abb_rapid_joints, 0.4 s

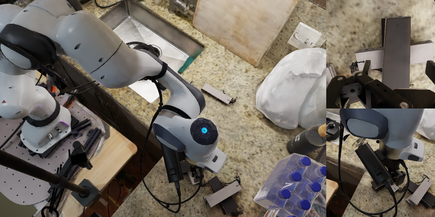R joints -46 25 -30 -114 17 134 -43, 591 159 214, 2 -2 -100, -74 67 -3, 79. Camera 627 -63 1157, -24 33 -91, 81 59 0
MoveAbsJ [-45.9,24.7,-30.3,-113.5,16.6,134.5,-42.9], vmax, fine, tool0;
g_MoveTo 79.4;

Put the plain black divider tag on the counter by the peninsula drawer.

MoveAbsJ [-47.1,25.7,-29.0,-114.1,18.7,137.2,-45.3], vmax, fine, tool0;
